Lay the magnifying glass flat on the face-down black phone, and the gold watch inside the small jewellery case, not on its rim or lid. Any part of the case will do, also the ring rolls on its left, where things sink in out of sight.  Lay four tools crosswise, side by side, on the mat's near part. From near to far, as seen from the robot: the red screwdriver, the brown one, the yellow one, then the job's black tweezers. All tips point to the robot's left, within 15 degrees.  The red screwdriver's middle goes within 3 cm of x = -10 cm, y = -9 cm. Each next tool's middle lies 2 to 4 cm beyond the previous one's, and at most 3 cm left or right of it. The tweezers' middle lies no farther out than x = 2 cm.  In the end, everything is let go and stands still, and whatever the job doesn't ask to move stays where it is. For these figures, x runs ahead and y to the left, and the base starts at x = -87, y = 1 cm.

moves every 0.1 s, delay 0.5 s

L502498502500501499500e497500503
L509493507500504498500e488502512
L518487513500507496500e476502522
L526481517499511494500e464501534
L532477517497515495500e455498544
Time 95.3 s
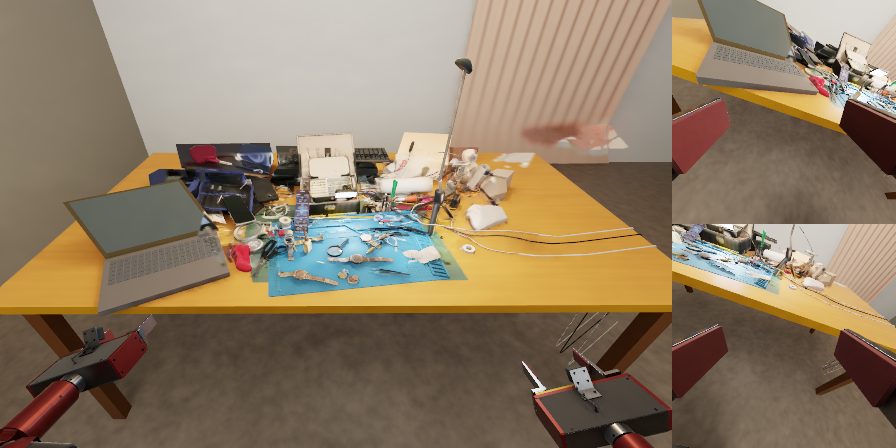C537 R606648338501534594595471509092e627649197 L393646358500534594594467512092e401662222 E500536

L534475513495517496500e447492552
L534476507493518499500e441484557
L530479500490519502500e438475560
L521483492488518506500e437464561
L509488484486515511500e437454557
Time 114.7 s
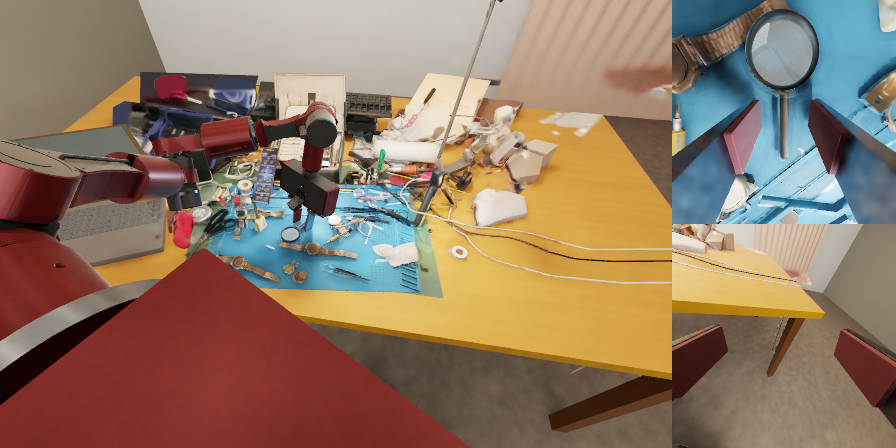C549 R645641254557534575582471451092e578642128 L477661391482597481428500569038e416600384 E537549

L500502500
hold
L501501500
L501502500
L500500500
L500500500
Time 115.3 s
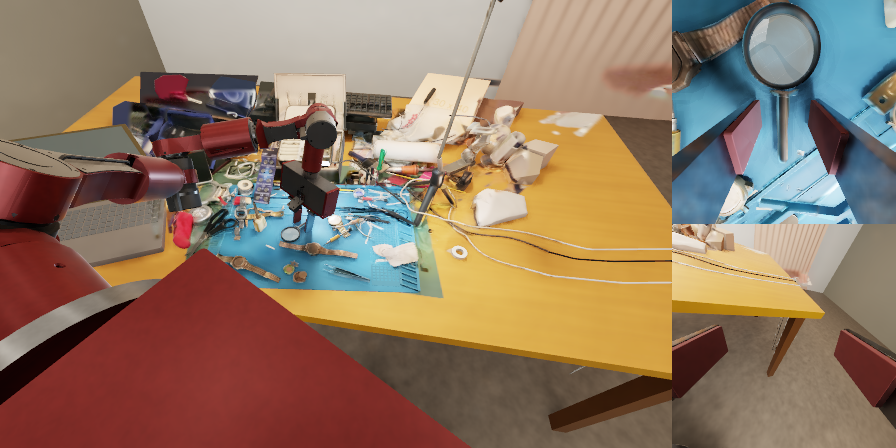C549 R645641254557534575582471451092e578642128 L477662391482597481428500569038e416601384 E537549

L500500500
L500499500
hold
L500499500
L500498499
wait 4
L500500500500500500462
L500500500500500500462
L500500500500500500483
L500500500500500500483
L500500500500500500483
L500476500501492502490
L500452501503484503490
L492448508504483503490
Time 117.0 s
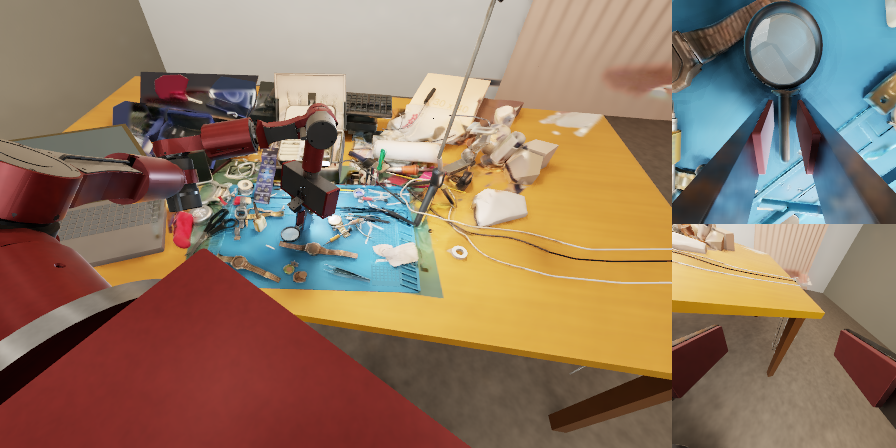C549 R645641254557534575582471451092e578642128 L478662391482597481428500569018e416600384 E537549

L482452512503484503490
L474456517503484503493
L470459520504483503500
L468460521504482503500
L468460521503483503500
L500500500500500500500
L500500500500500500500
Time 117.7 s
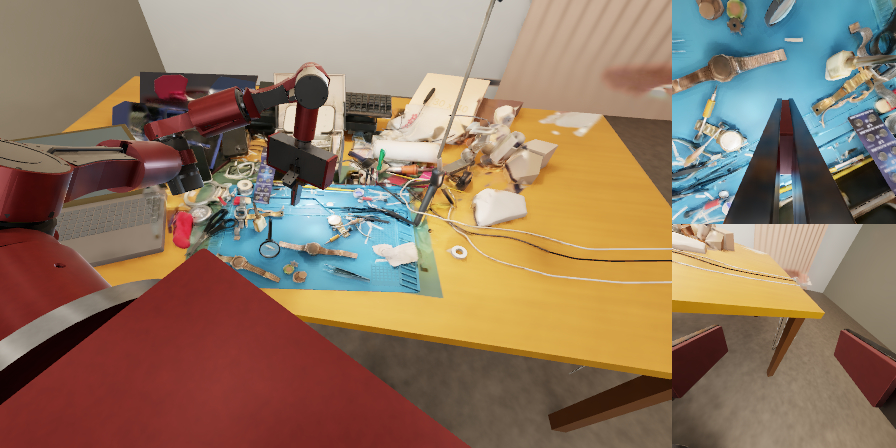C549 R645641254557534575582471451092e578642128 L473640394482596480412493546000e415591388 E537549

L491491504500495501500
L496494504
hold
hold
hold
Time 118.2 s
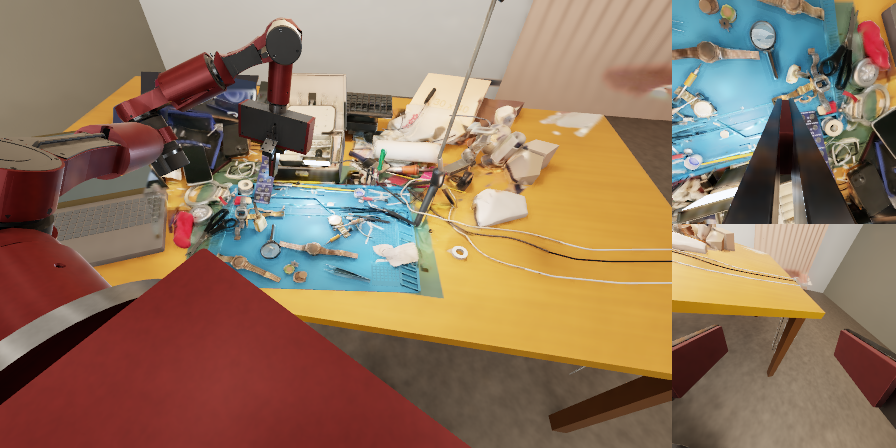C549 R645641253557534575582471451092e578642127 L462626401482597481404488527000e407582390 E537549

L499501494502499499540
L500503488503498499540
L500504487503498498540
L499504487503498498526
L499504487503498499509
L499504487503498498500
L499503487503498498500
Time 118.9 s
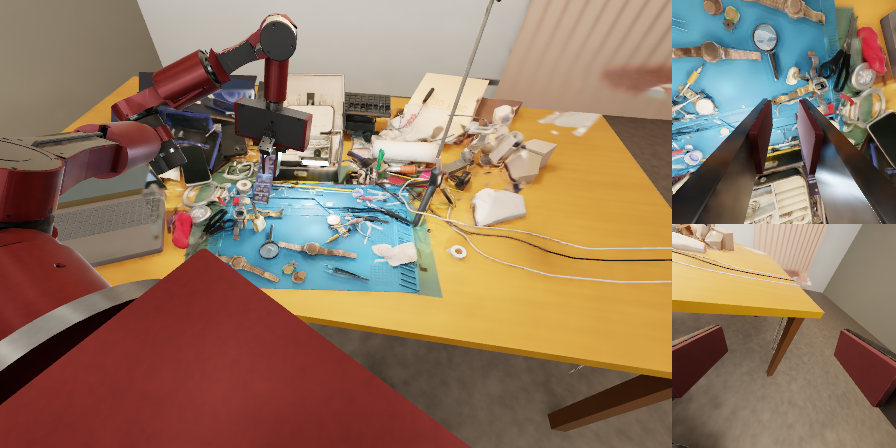C549 R644643252558534574581471450092e575644127 L461626402483597483404488524031e405584391 E537549

L499502493
L500503493501498499500
L500503489502497498500
L499503487503498498500
L499504487503498498500
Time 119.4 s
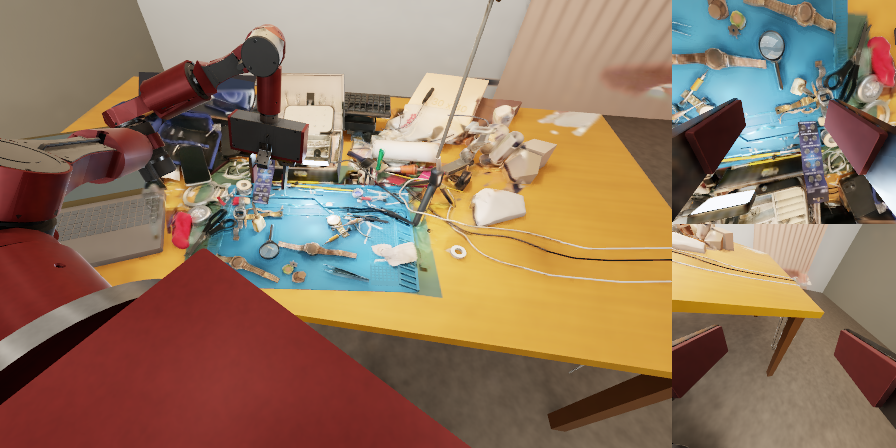C549 R644643252558534574582471450092e575644127 L461628394487598487402490519066e401586390 E537549

L499504487503498498500
L499504487503498498500
L499504487503498498500
L499502493
L500504493501499499500
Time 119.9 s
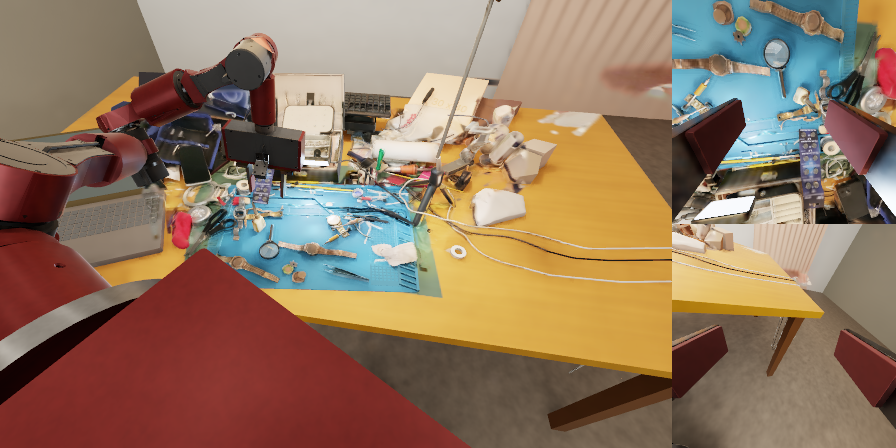C549 R644643252558534574582471450092e575644127 L460629389491599491401492515066e397588388 E537549

L500507490502498499500
L499508489503498498500
L499507489503497498500
L499507488502497499500
L500508488502498498500
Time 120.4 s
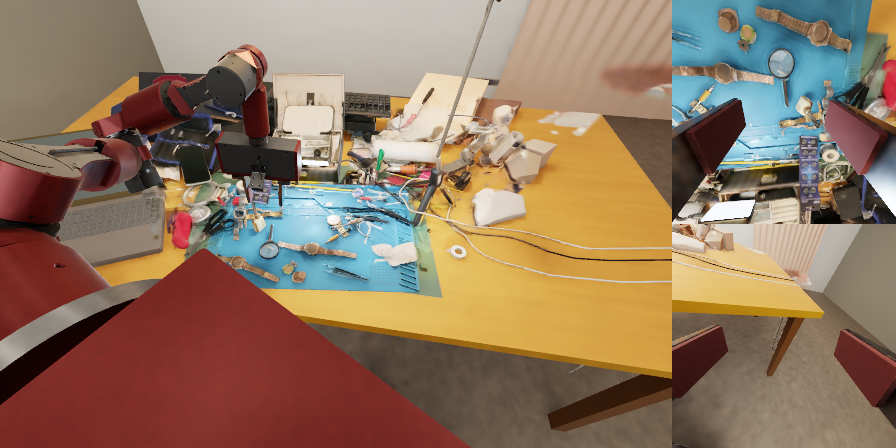C549 R644643252558534574581471450092e575644127 L460631383494600496401495511066e394591387 E537549

L500508489503498498500
L499510492
L499512495501499499500
L499513496
L499514496502499500500
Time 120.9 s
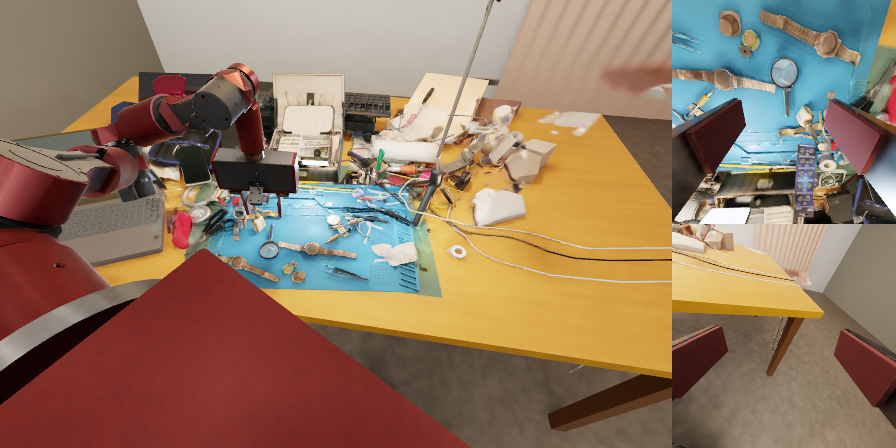C549 R644643252558534574581471450092e575644127 L460635377498600500400498506066e392595385 E537549

L499514496
L500513495501499499500e495505496
L500511496501498499500e495503497
L499507497
L499507499
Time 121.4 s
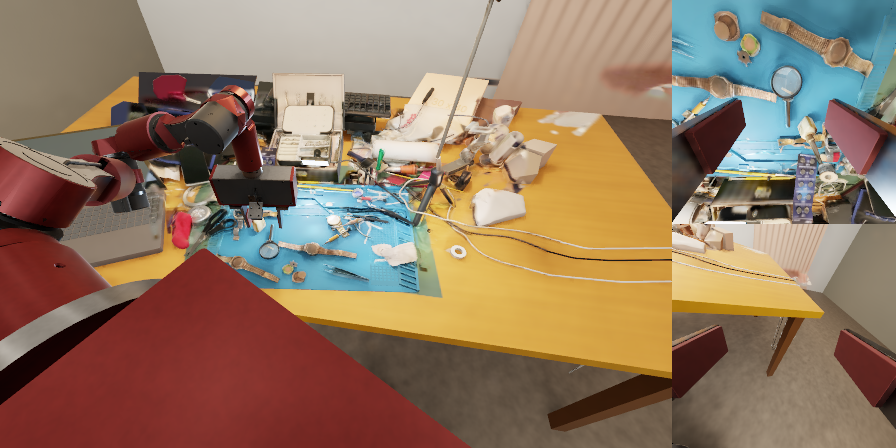C549 R644643252558534574581471450092e575644127 L459641374499600504400499503066e390600382 E537549

L500509499
L500509499501499500500
L499508499
L499507499
L500506500
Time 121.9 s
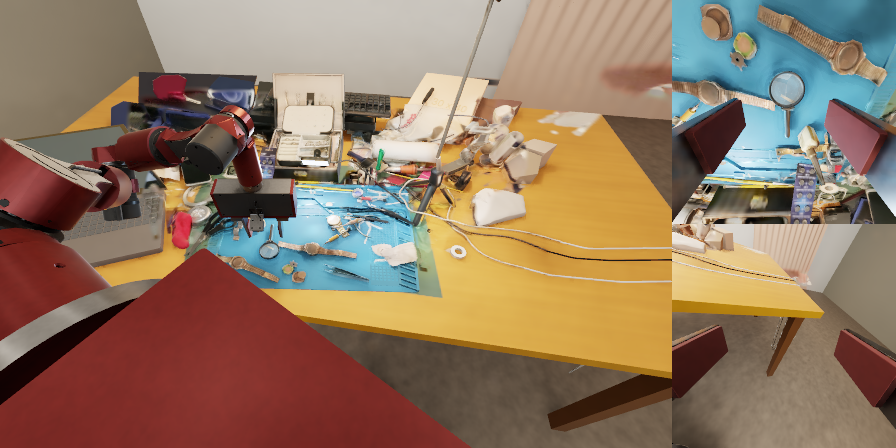C549 R644643252558534574581471450092e575644127 L459646372500600506400500501066e389603380 E537549

L500506500
L500505499
L500504499501500500500e498497501
L500504500e498496502
L499504501
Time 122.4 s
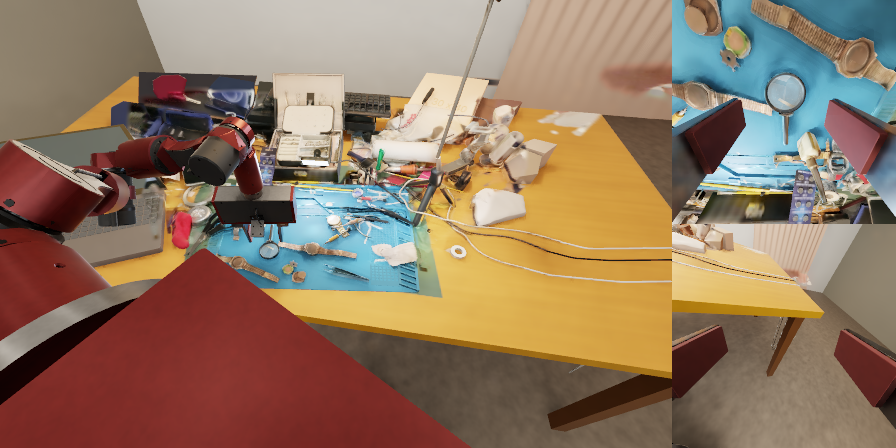C549 R644643252558534574581471450092e575644127 L459650371500600507400500500066e387605378 E537549

L500503500
L500503500
L500503500
L500503499
L500503499501499500500
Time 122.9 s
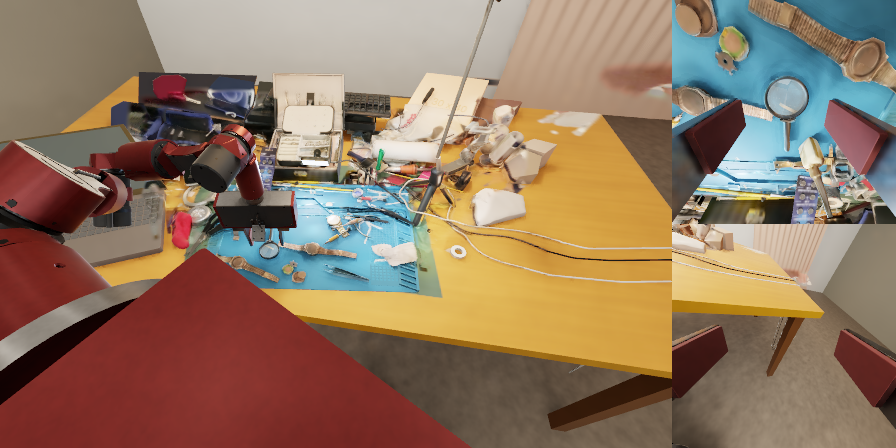C549 R644643252558534574581471450092e575644127 L459653371501600507400501500066e386606378 E537549

L500503500
L500503500e498497501
L500504500
L500503500
L500503500
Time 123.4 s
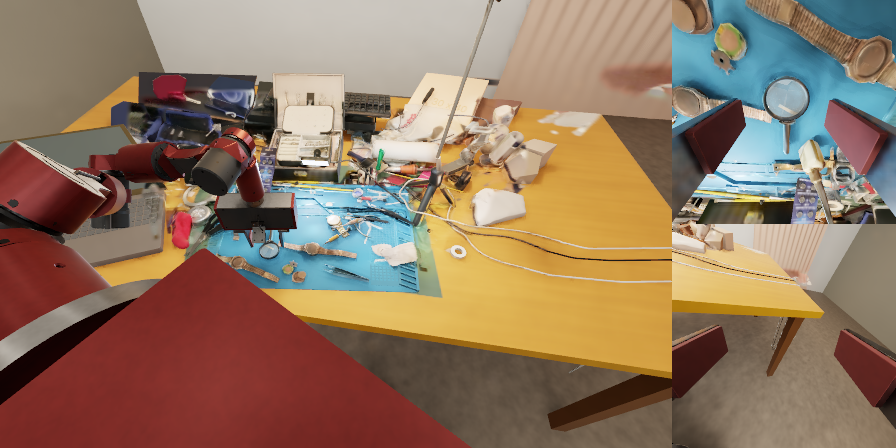C549 R644643252558534574581471450092e575644127 L459654371500600508400500499066e386606377 E537549

L500502500
hold
hold
hold
L500503500
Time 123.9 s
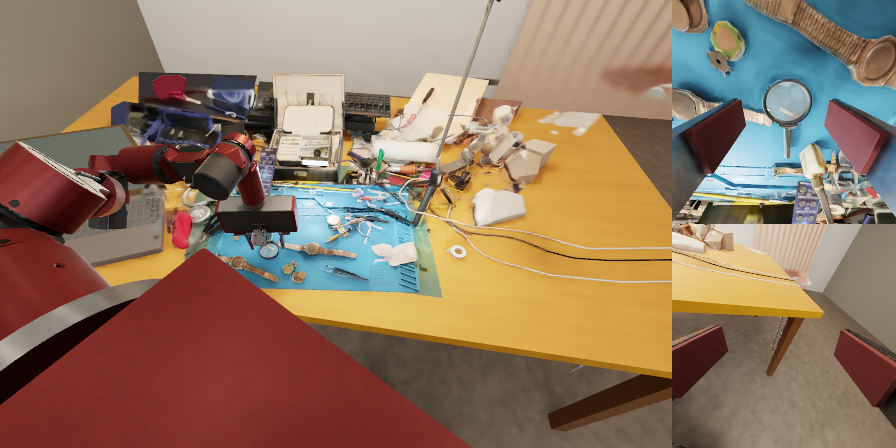C549 R644643252558534574581471450092e575644127 L459656371501600508400501499066e386606377 E537549

L499506501
L499506501
L499505500
L500505500
L500505501
L500504500
L500503500
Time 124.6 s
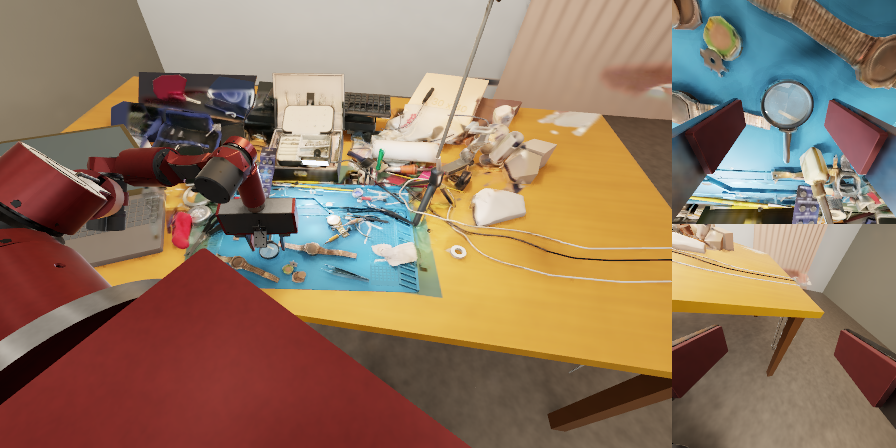C549 R644643252558534574581471450092e575644127 L459658371501600508400501499066e385607376 E537549

L500503500
L499503500
L499503501
L500503500
L500503500
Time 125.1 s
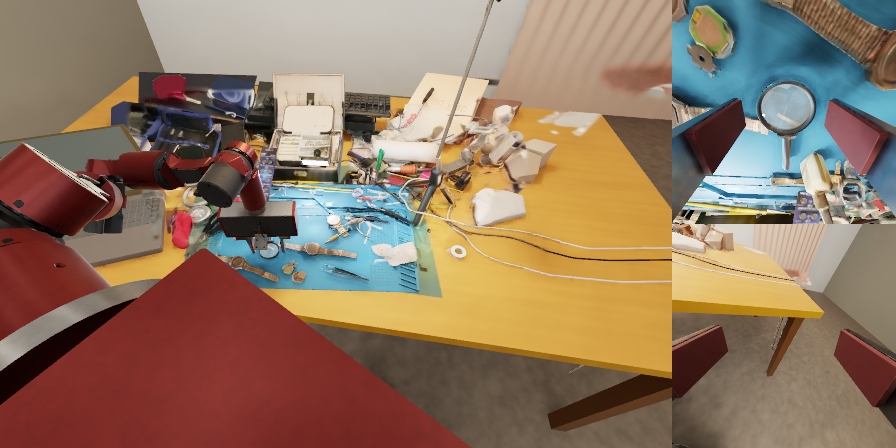C549 R644643252558534574581471450092e575644127 L459660371501600508400501499066e384608375 E537549

L500503500
L500503500
L500503500
L500503501
L500503501
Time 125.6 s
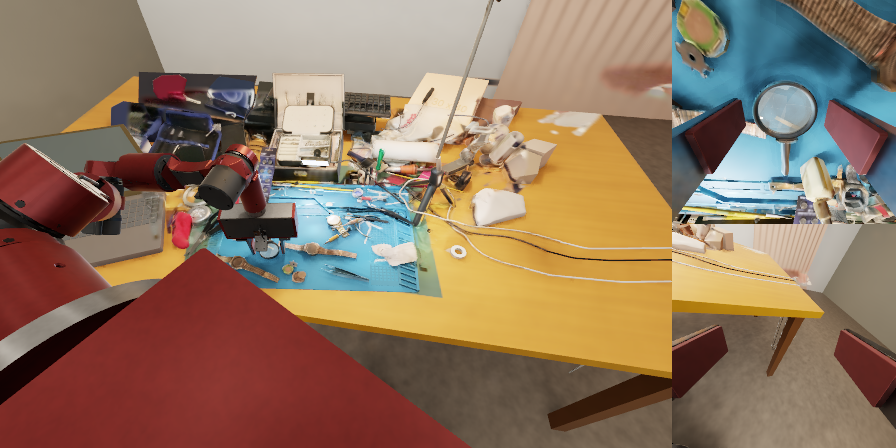C549 R644643252558534574581471450092e575644127 L459662371500600508400501499066e383608375 E537549

hold
hold
hold
hold
L500500500500500500460
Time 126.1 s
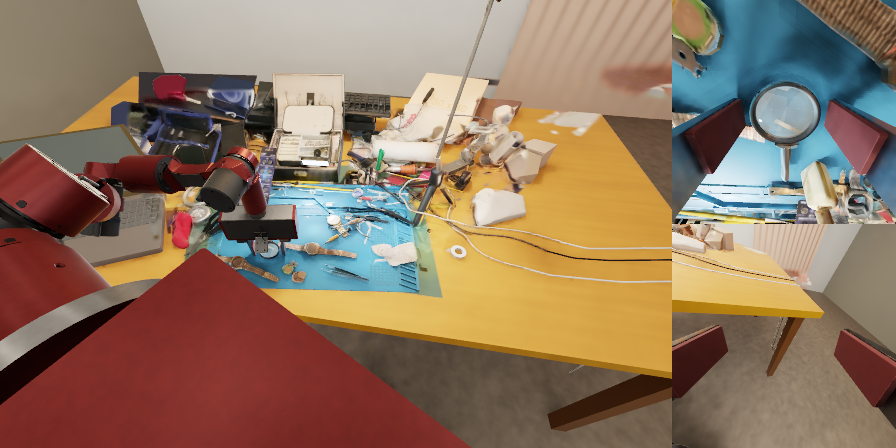C549 R644643252558534574581471450092e575644127 L459664371500600508400501499066e383609374 E537549

L500500500500500500460
L500500499500500500460
L500500500500500500460
L500500500500500500460
L500481499
L500461500
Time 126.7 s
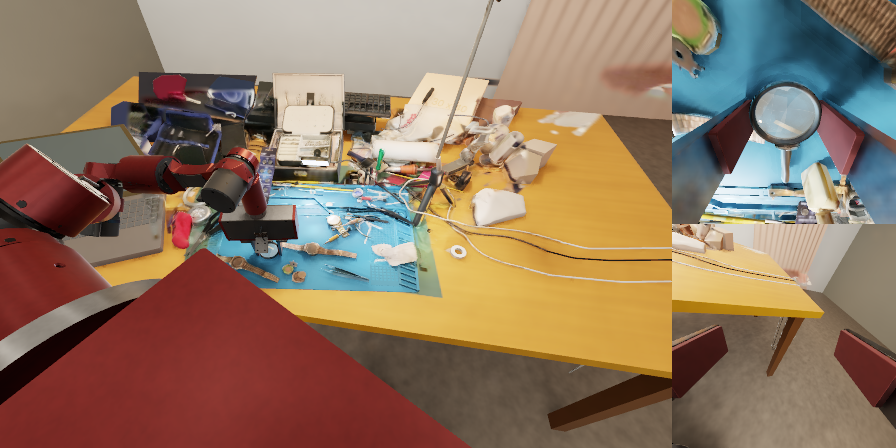C549 R644643252558534574581471450092e575644127 L459664371500600508400501499049e383609374 E537549

L501455501
L500455501
L498457508
L495459515
L492462522
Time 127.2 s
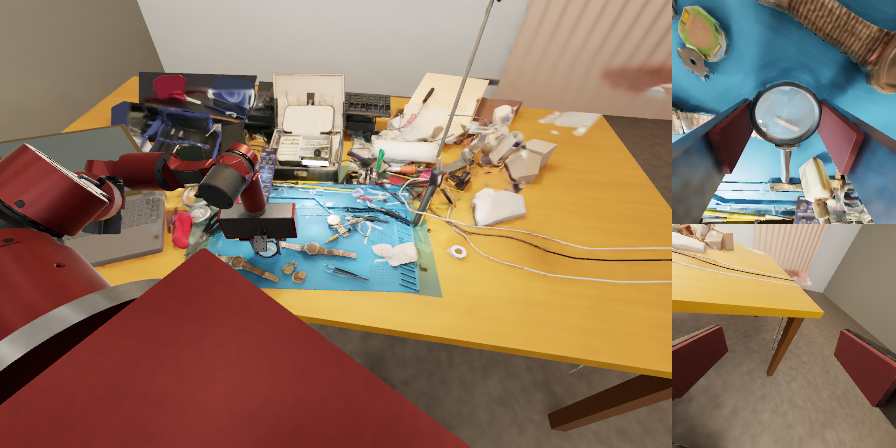C549 R644643252558534574581471450092e575644127 L458659371500600508400500499049e384607376 E537549

L490466528
L489466530
L488467529
L494481516
L499495504
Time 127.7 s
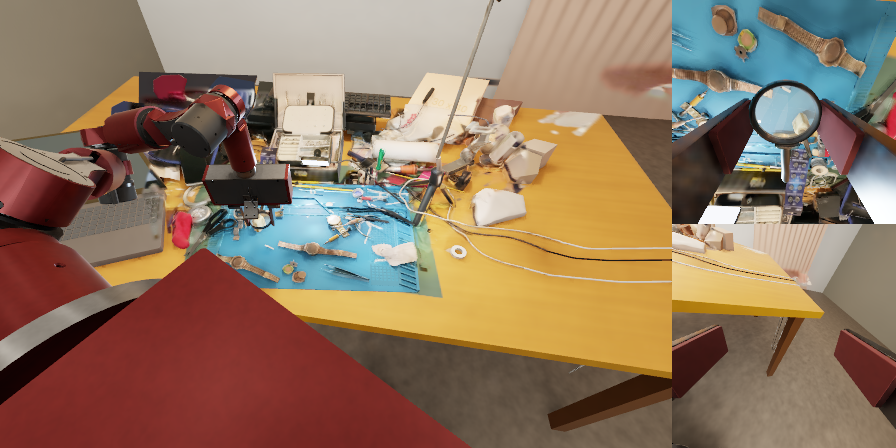C549 R644643252558534574581471450092e575644127 L457636375500600508400500499049e386593384 E537549

hold
hold
hold
L501500502e501500500
L503501509500499499490e502500501
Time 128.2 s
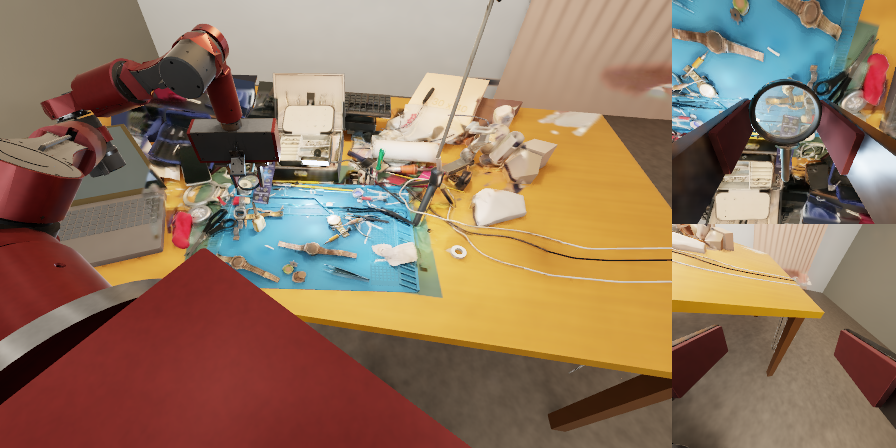C549 R644643252558534574581471450092e575644127 L452622388500600509400500498049e381579385 E537549

L506502518500498499490e502501501
L509502527500497498490e505501502
L511502535501497497490e505501502
L510502543501497497490e506501502
L508503550501496496490e507501502
L505504555502495496490e507501502
L501505559502495497490e509501503
L496507562502495497490e510501503
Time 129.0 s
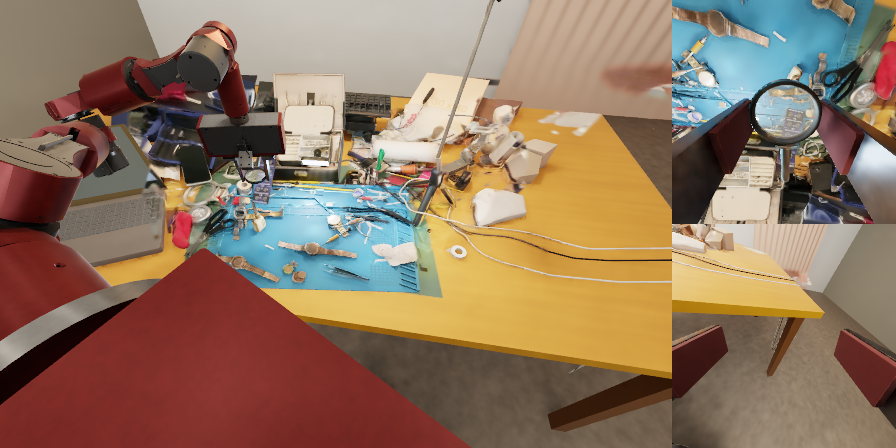C549 R644643252558534574581471450092e575644127 L455623397502600508400502496049e382579386 E537549

L490508562502495498490e509501503
L483510561502495499490e510501503
L477512559503496499490e509501503
L471514555502496500490e509501502
L467516549502496501490e510500503
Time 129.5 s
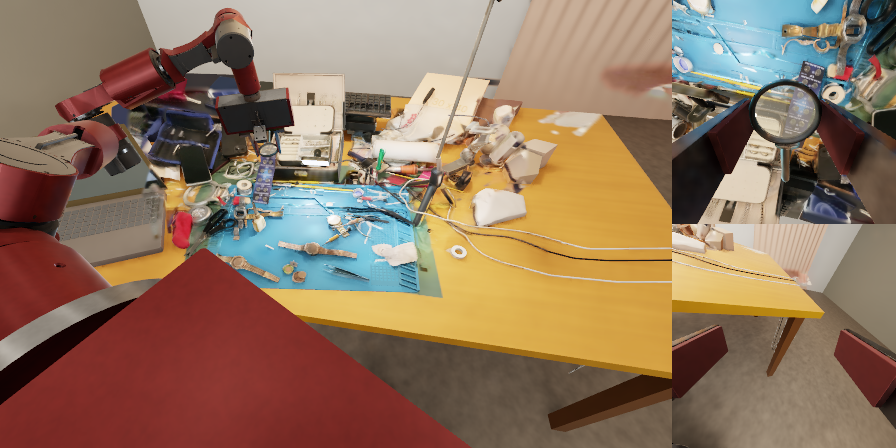C549 R644643252558534574581471450092e575644127 L457625426507599511401509488049e386580387 E537549

L465517542501496501490e509500503
L463519536500497502490e509499503
L463519529500498502490e509499502
L465519522500498503490e507500502
L467519516499498503490e507500502
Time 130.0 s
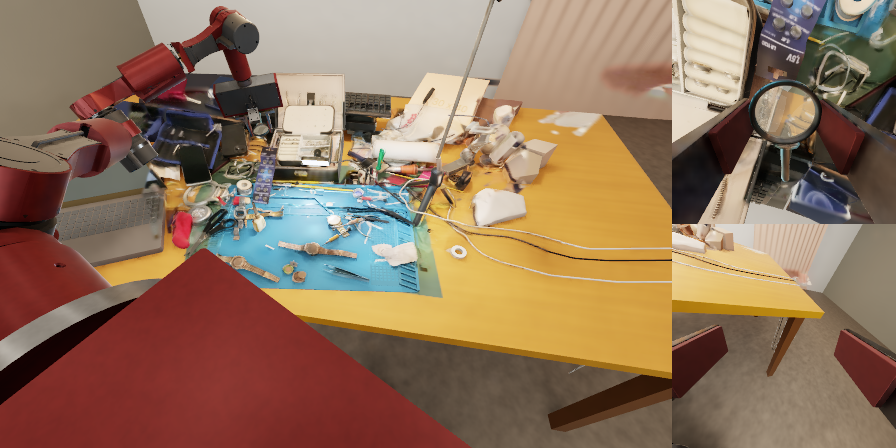C549 R644643252558534574581471450092e575644127 L445632458507598516402510481049e391580389 E537549

L472516511499499502490e506500501
L477513507499499502490e504500501
L483510504e503500501
L492505502e501501500
L498502500e500500500
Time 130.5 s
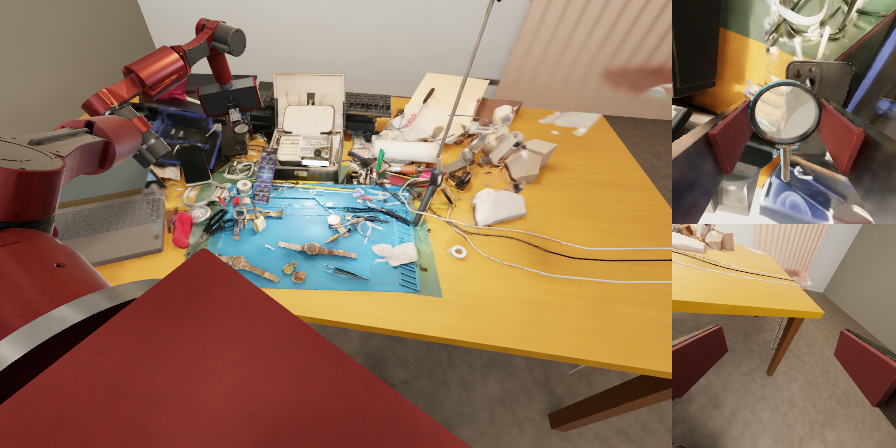C549 R644643252558534574581471450092e575644127 L426643475502599517403506477049e396580390 E537549

hold
hold
hold
hold
L499503501
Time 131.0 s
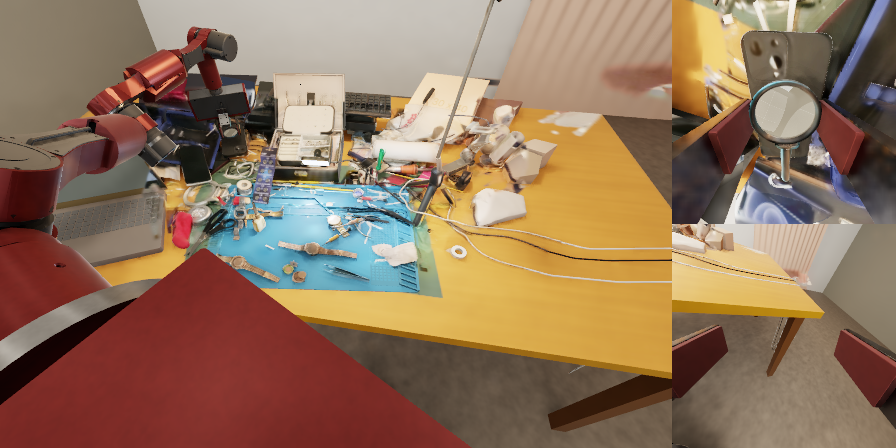C549 R644643252558534574581471450092e575644127 L417648478500599516403504476049e398580391 E537549

L499506503
L499506503500500501490
L500505502
L500505501
L500505501
L499504502
L500503502
L500503501
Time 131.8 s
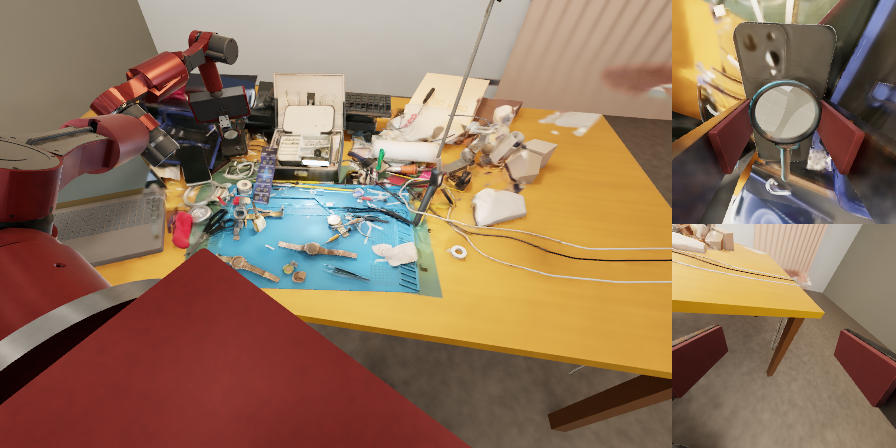C549 R644643252558534574581471450092e575644127 L416650479500599516403504476049e399580391 E537549

L500503501
L500503501
L500502501
L499502501
L500503501
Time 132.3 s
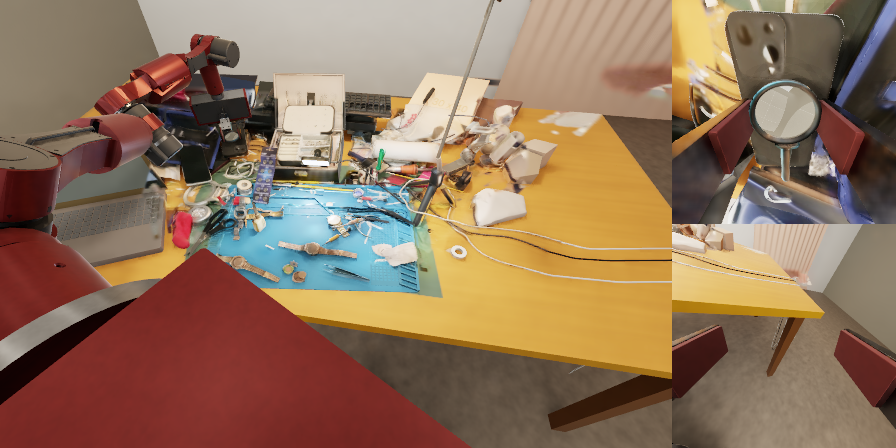C549 R644643252558534574581471450092e575644127 L416653480500599516403503476049e401580391 E537549

L500503501
L500503501
L500503501
L500503501
L500502501
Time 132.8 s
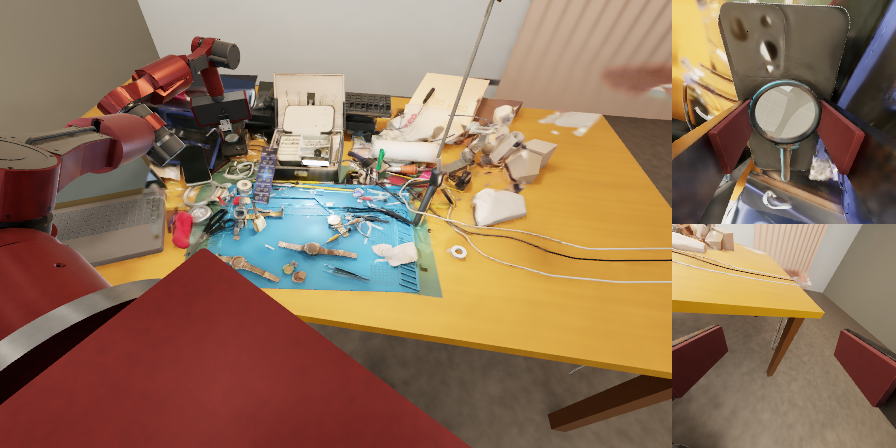C549 R644643252558534574581471450092e575644127 L416654480500599516403503476049e402580391 E537549

hold
hold
hold
hold
L499500500500501500514
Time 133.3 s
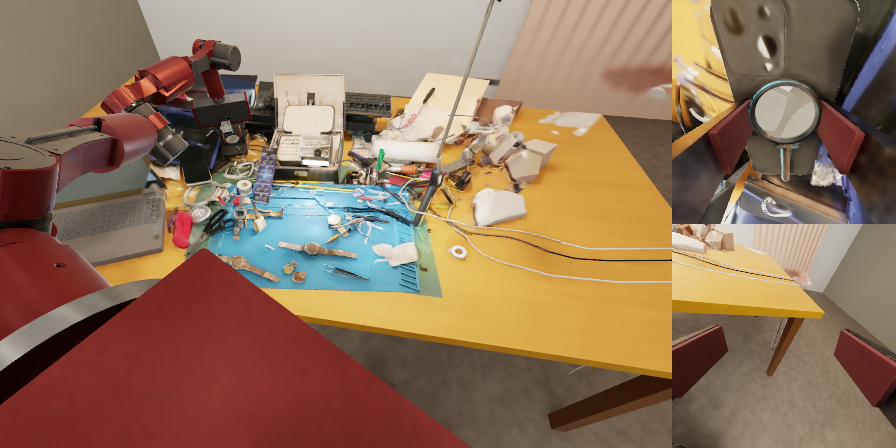C549 R644643252558534574581471450092e575644127 L416656481500599516403503476049e404580392 E537549

L500500500500501501514
L500500500500500500508
hold
hold
hold
L500495500
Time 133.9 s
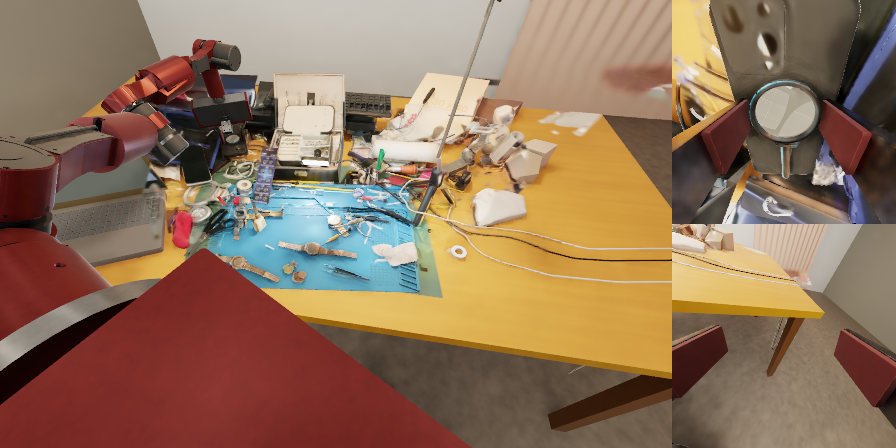C549 R644643252558534574581471450092e575644127 L416656481499599516403503477060e404580392 E537549

L500491500
L502473495500492499500
L503456490500484498500
L505457479500483498500
L508461470500483497500
L508464466500484498500
L509464466500483498500
L509464467500483497500
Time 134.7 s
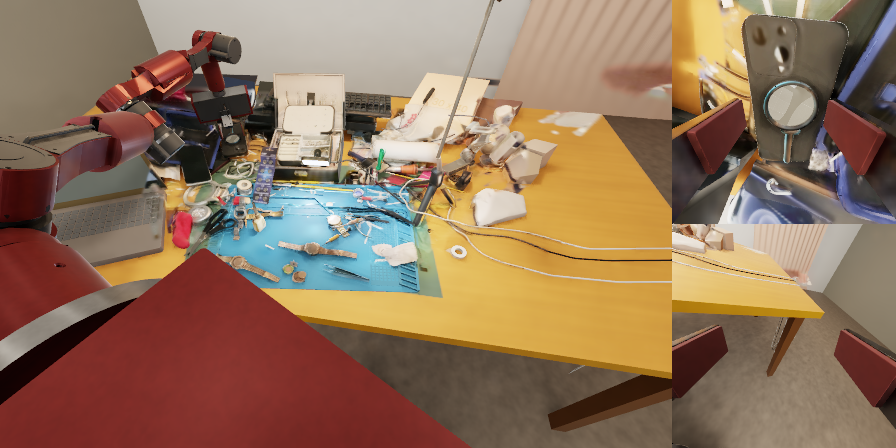C549 R644643252558534574581471450092e575644127 L417647479499599516405504468065e401579391 E537549

L509464467501483497500
L510463466501483498500
L511463466500484498500
L511463467500484497500
L511462467500483497500
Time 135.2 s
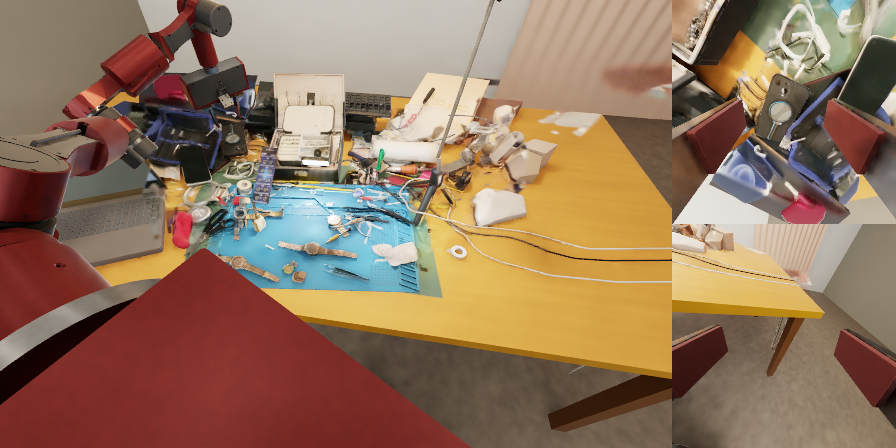C549 R644643252558534574581471450092e575644127 L423626463499599515422509438065e388580388 E537549

L511462467500483497500
L512463467501483497500
L512462467501483497500
L512462467500484497500
L506478482500492499500
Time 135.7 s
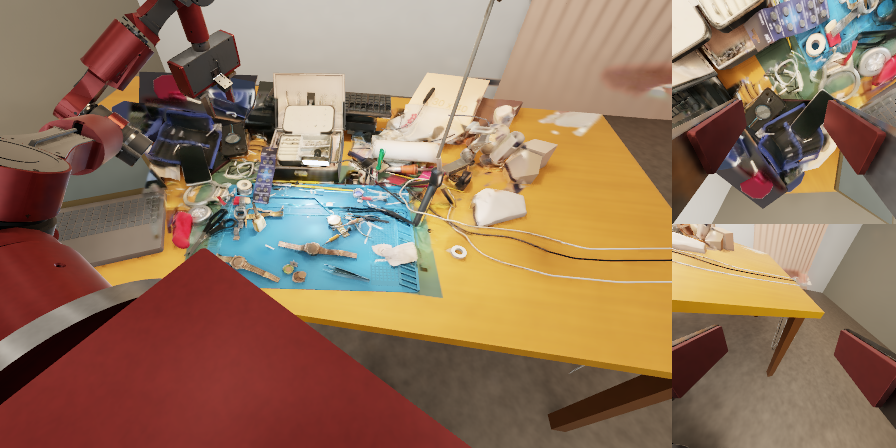C549 R644643252558534574581471450092e575644127 L427605444498599515448512415065e387579387 E537549

L502495497e499495501
Le495497499
hold
hold
hold
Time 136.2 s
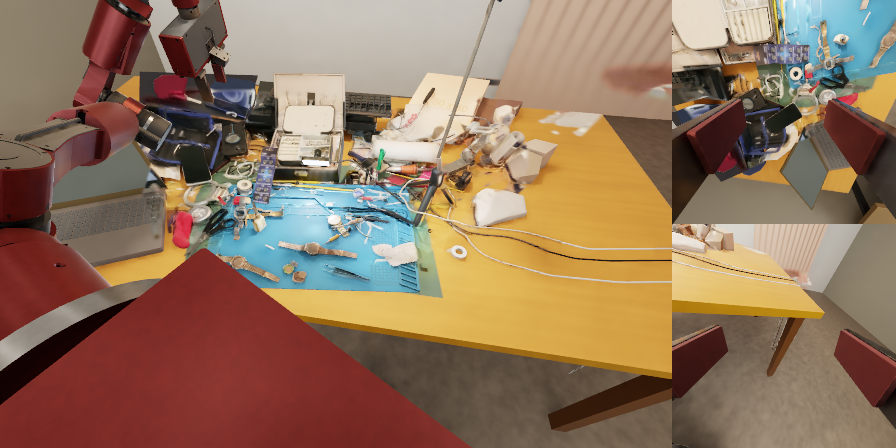C549 R644643252558534574581471450092e575644127 L433586427499599515478515404065e394575390 E537549

L501501500e500501500
L506505500500498500500e502503500
L512510500500495500500e504505500
L518516499500494500500e507507501
L523521498500493500500e509510501
L528525497499491500500e511511501
L532529495499490499500e513513501
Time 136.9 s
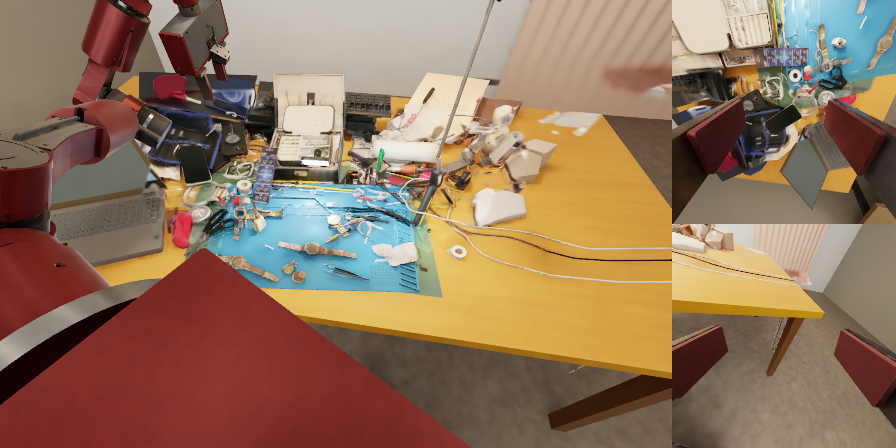C549 R644643252558534574581471450092e575644127 L434586427499599515478515403065e395575391 E537549

L534533493500489499500e514515500
L537537490499489500500e516516500
L539540486499489499500e517517499
L540541482499488499500e517519498
L539542478498488499500e518519497
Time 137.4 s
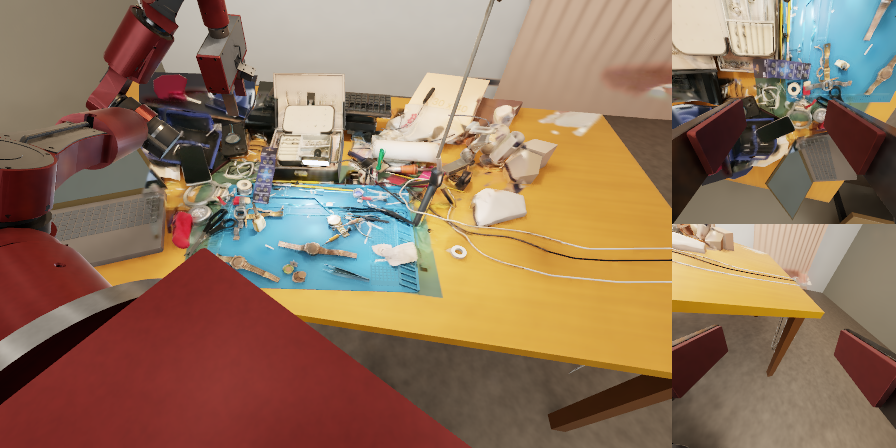C549 R644643252558534574581471450092e575644127 L445596426497599514494514401065e399578391 E537549

L539543474498488498500e517519496
L538543471498488498500e517520495
L536542469498489498500e517520495
L534540466498489498500e516519494
L531537465497489498500e516518494
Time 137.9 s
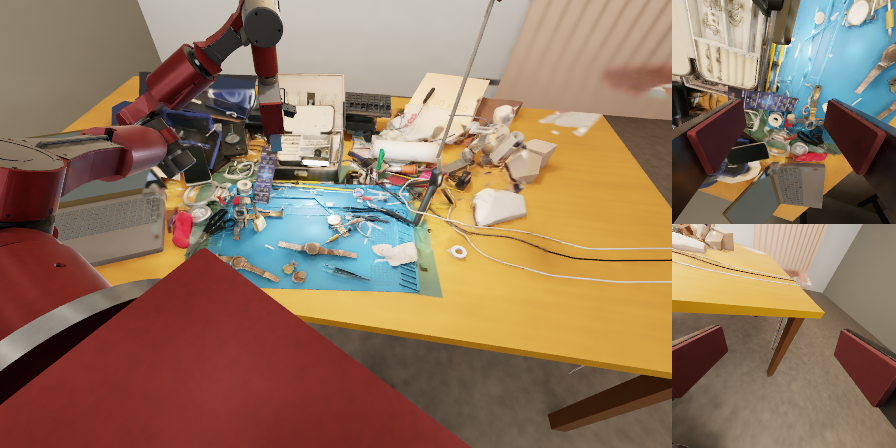C549 R644643252558534574581471450092e575644127 L466617419495599512518512402065e408587391 E537549

L528534464496491498500e515517493
L525530466497492498500e513515493
L521526468497492498500e511514494
L517522471497493499500e509512494
L513517477498495499500e508509495
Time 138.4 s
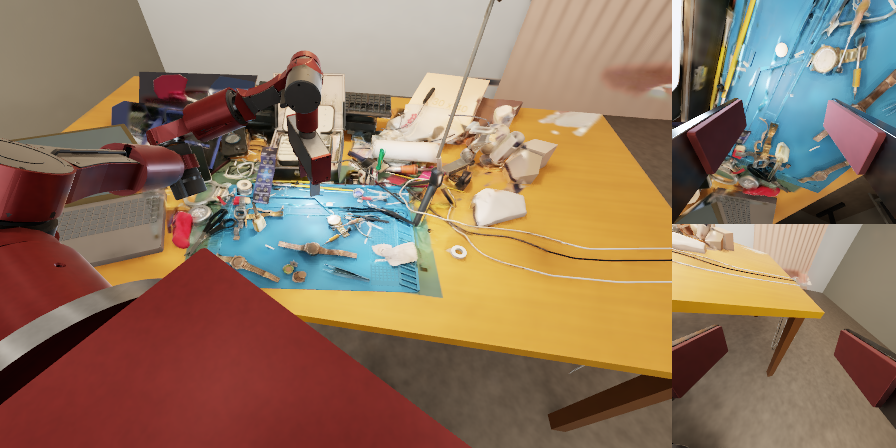C549 R644643252558534574581471450092e575644127 L485639402497600507542508410065e417597388 E537549

L509512483498497499500e505507496
L505507490e503504498
L502503496e501502499
hold
hold
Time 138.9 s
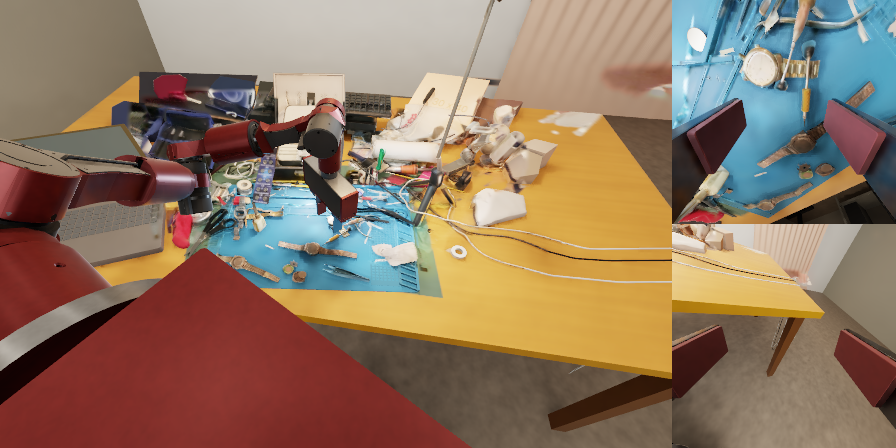C549 R644643252558534574581471450092e575644127 L497653386499600501556501417065e424604385 E537549

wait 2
L501503500500499500460
L501506500500499500460
L501507500500500500481
L501507500500500500493e503513492
L501506500e504515491
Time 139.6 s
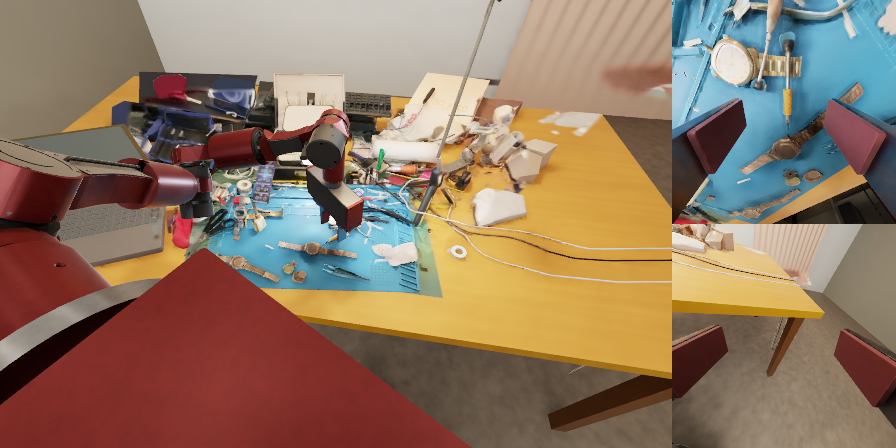C549 R644643252558534574581471450092e575644127 L499656382500600500557500418065e425607384 E537549

L501505499
L501504499
L501504500
L501504500
L501504500e502508495
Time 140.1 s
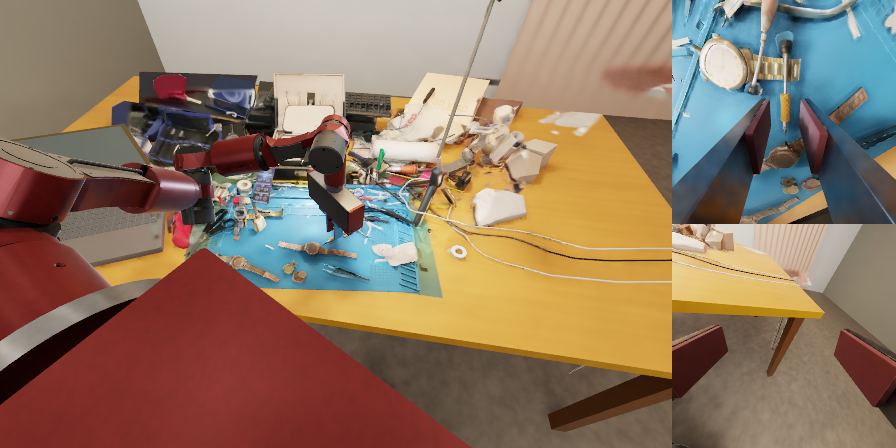C549 R644643252558534574581471450092e575644127 L500659382500600500558500419023e426609382 E537549

L501503500e502509494
L501503499
L500503500
L500503500
L501504500
